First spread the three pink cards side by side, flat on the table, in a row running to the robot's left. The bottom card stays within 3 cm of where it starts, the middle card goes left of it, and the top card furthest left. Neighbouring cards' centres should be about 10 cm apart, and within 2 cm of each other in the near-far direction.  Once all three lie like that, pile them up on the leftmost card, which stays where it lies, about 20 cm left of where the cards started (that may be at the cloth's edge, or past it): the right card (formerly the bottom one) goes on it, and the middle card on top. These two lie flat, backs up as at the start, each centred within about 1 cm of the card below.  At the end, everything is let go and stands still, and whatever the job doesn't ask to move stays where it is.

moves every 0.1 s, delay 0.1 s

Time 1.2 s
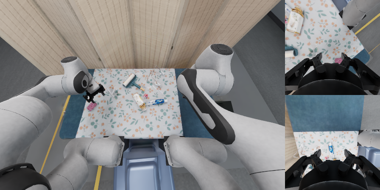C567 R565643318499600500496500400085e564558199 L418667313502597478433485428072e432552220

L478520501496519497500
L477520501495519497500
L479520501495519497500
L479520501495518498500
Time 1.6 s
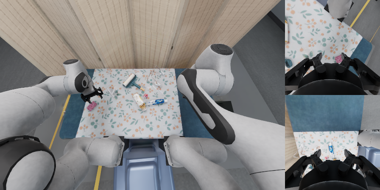C567 R565643318499600500496500400085e564558199 L409675313499596471415484451072e431551231

L478520501496518498500
L479520500496519497500
L478520500496519497500
L479521501495519498500
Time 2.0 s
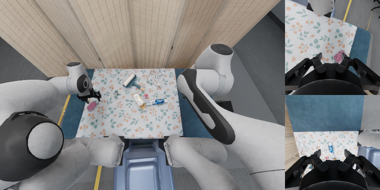C567 R565643318499600500496500400085e564558199 L401684312494594466404485477072e431552242

L479521501495519498500
L479521501495519497500
L478522501496519497500
L479522500496519497500
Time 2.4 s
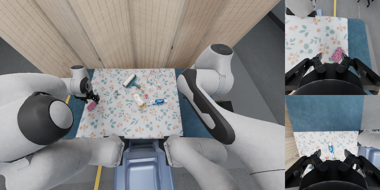C567 R565643318499600500496500400085e564558199 L394691312488592462401488502072e432553253

L480522500496519498500
L482522500495518498500
L483521501496517498500
L488515501497511498500
